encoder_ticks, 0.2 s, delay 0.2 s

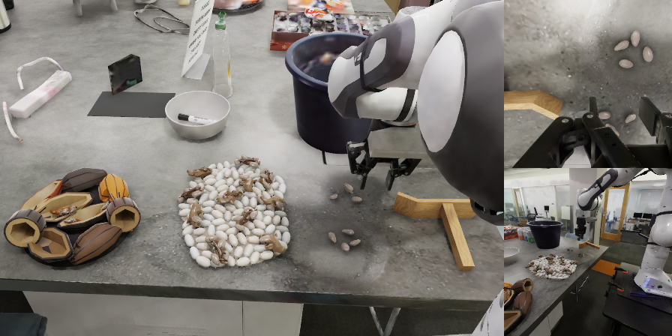R joints -3 1 -3 -130 1 133 -6, 521 -49 129, 2 2 -100, 2 100 2, 48. Camera -124 199 717, 76 -1 -65, 0 -100 1
2019,2055,2011,565,2061,3556,1975,48

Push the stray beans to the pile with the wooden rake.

1931,2130,1935,673,2076,3511,1783,48
